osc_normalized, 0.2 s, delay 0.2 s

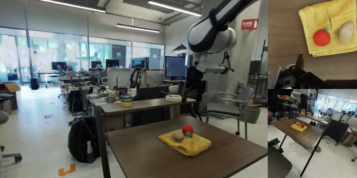R 711 21 188, 0 0 -100, 0 100 0, 90. Camera 262 514 355, 90 -40 -17, -40 -92 2

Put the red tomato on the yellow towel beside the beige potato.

[0.000, 0.000, 0.000, 0.000, 0.000, 0.000, -1.00]
